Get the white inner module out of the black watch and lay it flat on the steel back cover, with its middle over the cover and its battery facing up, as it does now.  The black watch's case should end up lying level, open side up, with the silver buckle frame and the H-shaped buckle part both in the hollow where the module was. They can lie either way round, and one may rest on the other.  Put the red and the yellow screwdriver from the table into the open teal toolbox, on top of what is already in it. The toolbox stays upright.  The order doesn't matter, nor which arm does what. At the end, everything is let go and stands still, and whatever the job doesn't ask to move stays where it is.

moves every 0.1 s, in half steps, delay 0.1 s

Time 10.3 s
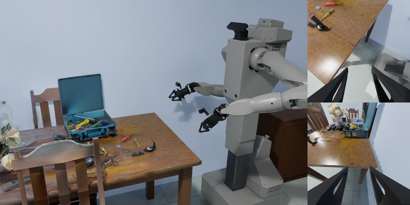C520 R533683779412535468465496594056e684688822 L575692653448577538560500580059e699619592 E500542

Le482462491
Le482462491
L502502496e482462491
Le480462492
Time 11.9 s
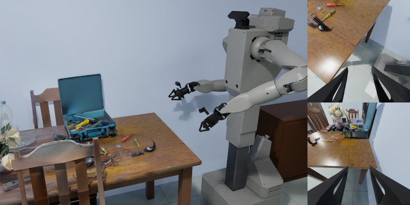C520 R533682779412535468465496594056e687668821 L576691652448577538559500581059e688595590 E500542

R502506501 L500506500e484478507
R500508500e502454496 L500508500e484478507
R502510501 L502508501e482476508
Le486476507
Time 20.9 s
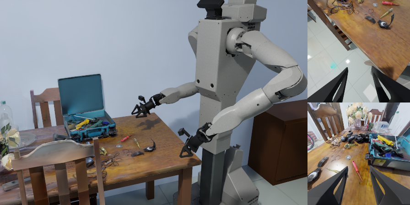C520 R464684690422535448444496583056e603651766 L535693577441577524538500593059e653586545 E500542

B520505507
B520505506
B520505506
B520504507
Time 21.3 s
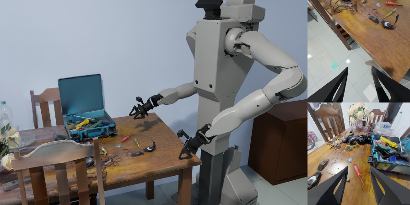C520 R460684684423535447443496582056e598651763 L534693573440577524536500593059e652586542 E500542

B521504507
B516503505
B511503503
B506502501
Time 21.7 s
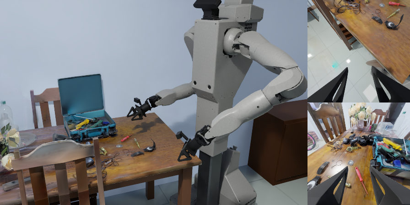C520 R457684679423535446442496581056e595651760 L532693569440577523535500594059e651586540 E500542

hold
hold
hold
E383590
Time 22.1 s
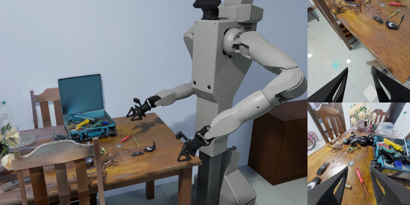C520 R457684679423535446442496581056e594651759 L532693568440577523535500594059e650586539 E494547

E383590
E414549
E474507
hold
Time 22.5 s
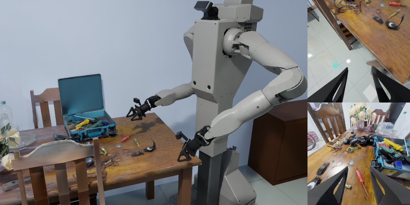C520 R457684679423535446442496581056e594651759 L532693568440577523535500594059e650586539 E477560

hold
L489498528503510503500
L476500556505522503500
L475500558505522503500
L470498563505522503500e483538512
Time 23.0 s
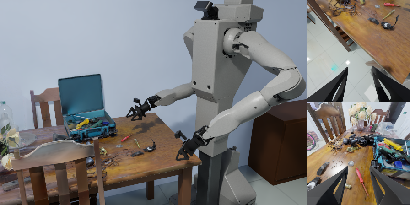C520 R457684679423535446441496581056e594651759 L529693575441575530545499589059e647589540 E477560

L471498565505524503500e486544515
L476508570505524503500e481548518
L483518578506524501500
L481514586508528502500
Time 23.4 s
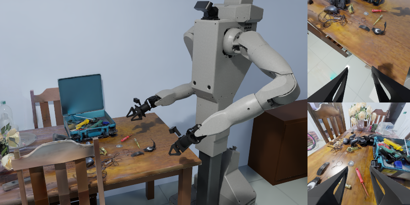C520 R457684679423535446441496581056e594651759 L523693587445572541558498581059e642595542 E477560

L469500575505526503500
L461494566505524505500e468544521
L463494567505526505500e471552526
L471504575507526504500e470556530
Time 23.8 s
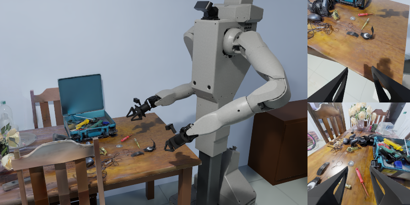C520 R457684679423535446441496581056e594651759 L515691599450568553572499570059e634601544 E477560

L484522582506526501496
L483520586506528501500
L472508571505526503500
L467508560505524505487e457544533
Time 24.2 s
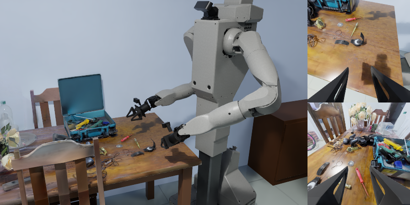C520 R457684679423535446441496581056e594651759 L513696614460566564583497555055e627610549 E477560

L470514552505522505487e464548536
L483526551505518503493
L502534550504518499500
L498516533502510500500
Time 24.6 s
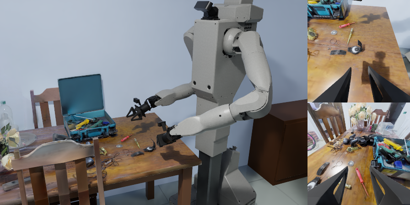C520 R457684679423535446441496581056e594651759 L509700623468563570590498543042e620616554 E477560

L491506520501508502494e491520518
L490504516501508502494e493522519
L494510515502506500495
L503516519502506499500
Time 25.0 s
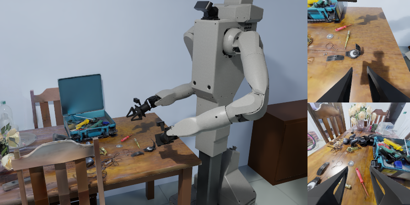C520 R457684679423535446441496581056e594651759 L507700625470562572592500539036e617619557 E477560

L501510521502506500500
L496504517502506500500
L496504516502506500500
L497506512
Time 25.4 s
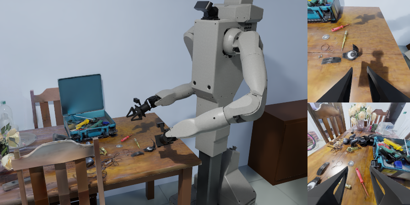C520 R457684679423535446441496581056e594651759 L506702629472561574593499536036e615621559 E477560

L500502508e500510510
L503500505e502508507
L503500503
hold
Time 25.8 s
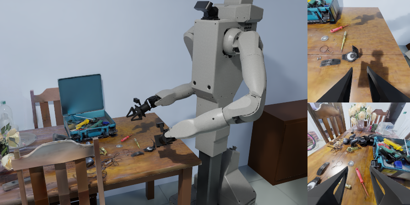C520 R457684679423535446441496581056e594651759 L506703630472561574594500535036e615622560 E477560

hold
hold
L495508511511498490500
L490518522521494481500
L484522533527492476500
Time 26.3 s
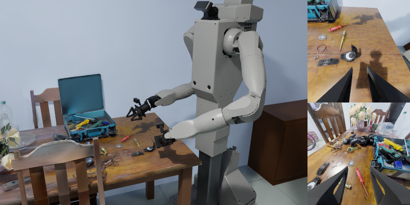C520 R457684679423535446441496581056e594651759 L506705630475558578593491536036e613624562 E477560

L484522541527492476500
L482520539526492478500
L481520534526492478500
L483518535516494485500
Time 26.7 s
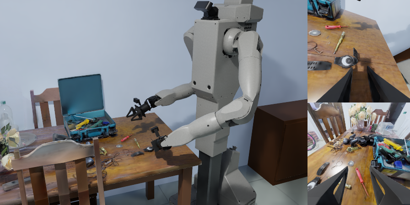C520 R457684679423535446441496581056e594651759 L503709637480546586588470537036e607630570 E477560

L484514533508498494500
L486504532
L490498522
L492500515
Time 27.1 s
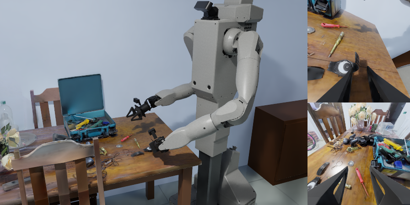C520 R457684679423535446441496581056e594651759 L500711643481544588587465536036e603633575 E477560

L493502513
L493504513
L493502513
L492500516
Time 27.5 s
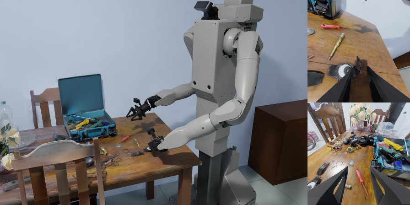C520 R457684679423535446441496581056e594651759 L499712644480544588586465537036e602633576 E477560

L494498517
L495498511
L499500504
L500500500500498500464
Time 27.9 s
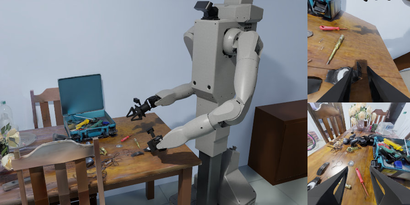C520 R457684679423535446441496581056e594651759 L498712646480543588587466536036e601634577 E477560

L500500500500498500464
L502498500500500500478
L500498500500500500495
L500496500500500500495
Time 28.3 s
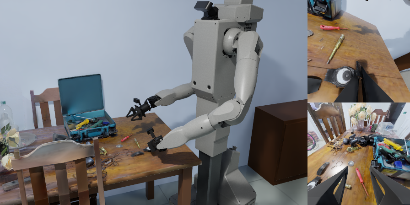C520 R457684679423535446441496581056e594651759 L498712646480543588586466537005e601634577 E477560

L500496500500500500495
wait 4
L509466496500494500495
L519434490500490500495
L533418482502488500495
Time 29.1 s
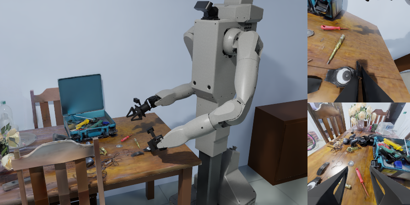C520 R457684679423535446442496581056e594651759 L499707647478544587585466539005e605633574 E477560

L534424469500486498495
L539452468508488485495
L545478470517492473495
L548492475520492468495
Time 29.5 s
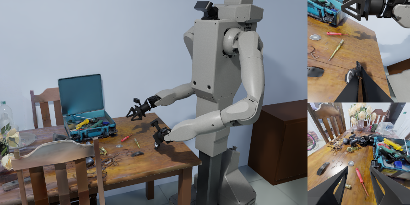C520 R457684679423535446441496581056e594651759 L506697641474541587578456544005e615629566 E477560

L548496475521492466495
L545496470520490468495
L544498464520490468495
L544500466520490468495
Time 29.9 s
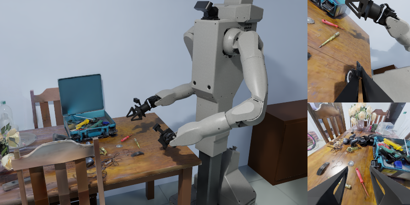C520 R457684679423535446441496581056e594651759 L515696637478534592563433540005e621629565 E477560

L545502468520490468495
L515508467520494468495
L488512464522498470495e463498507
L458516463514498477495
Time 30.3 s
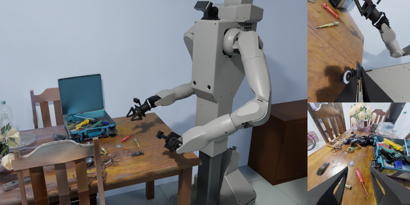C520 R457684679423535446441496581056e594651759 L521699629481525595543415531005e622629565 E477560

L445502474512500486495
L444502476511500488495
L452506478511500488495
L471508484504500491495
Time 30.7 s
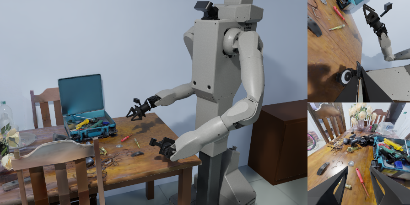C520 R457684679423535446441496581056e594651759 L511699624483518597534409523005e612630568 E477560

L476510488504500491495
L481512487507500487495
L480514483507498487495
L484512492502500492495
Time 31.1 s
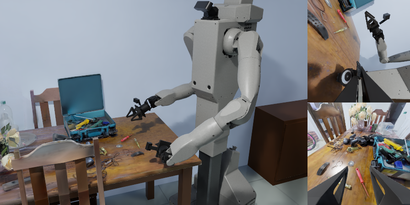C520 R457684679423535446441496581056e594651759 L507700621483513598528405517005e605630571 E477560

L491512496502500492495
L495512497504502491495
L493514496505500489495
L489514495505500489495
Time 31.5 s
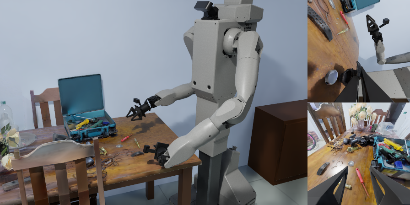C520 R457684679423535446441496581056e594651759 L505702619484510598522403514005e600631574 E477560

L491510496506500491495e465496516
L490506498504502493495e470494511
L490498498
L488490497
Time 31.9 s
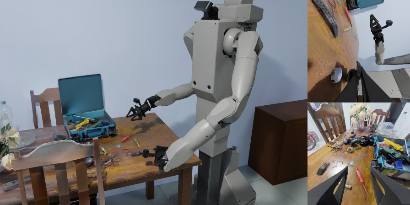C520 R457684679423535446441496581056e594651759 L504705619485509598516402511005e595631577 E477560

L494492499
L498494500
L500496498
hold
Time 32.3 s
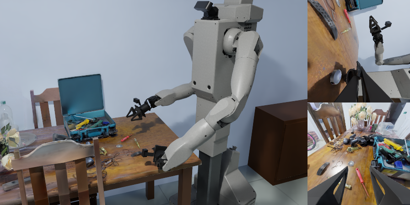C520 R457684679423535446441496581056e594651759 L504704619485509599517402511005e596631576 E477560

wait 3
L519484515490500514495
L538470530481500528495
L559454535479500536495e613478429
L571460530477500535495e615474434
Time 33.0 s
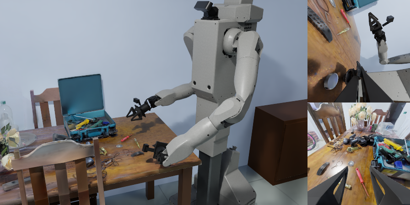C520 R457684679423535446441496581056e594651759 L507701624484517597530407521005e604629571 E477560

L555464528477504533495e582474451
L533462531481510534495e546474464
L501464527483518533495
L479466526484524531495
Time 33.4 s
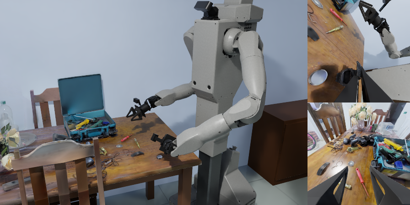C520 R457684678423535446441496581056e594651759 L514696628484528595551420532005e614625563 E477560

L468468527484526529495
L466470528486524530495
L466478528488526530495
L470488528490528531495
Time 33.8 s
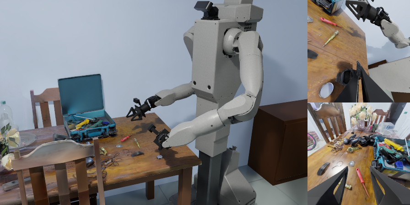C520 R457684678424535446441496581056e594651759 L509691632494535593571436529005e606622563 E477560

L465498530493530529495
L460506527495528530495
L456512526495528530495e437512546
L458512528495530528495e438514550
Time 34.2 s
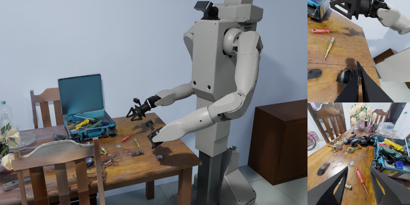C520 R457684678424535446441496581056e594651759 L502693636505540591588454515005e595622568 E477560

L460518529497528528495
L465520530497528528495
L490530522496520530495
L513538514498512531495
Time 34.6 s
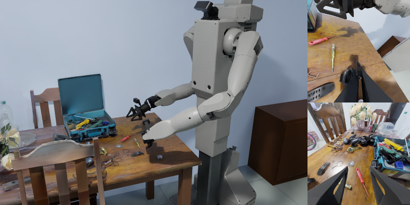C520 R457684678424535446441496581056e594651759 L495697641512545589597474500005e586624575 E477560

L532544502500504523495
L545548495499502514495
L538538495499500510495e541524500
L528526497500500508495e534520502
